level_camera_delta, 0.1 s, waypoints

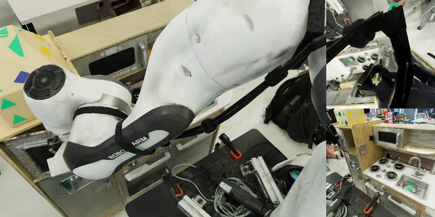R -219 626 364, -8 98 20, -93 0 -37, 57. Camera 1006, 0 78 63, 100 0 0

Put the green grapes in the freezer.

R508439503500454500502
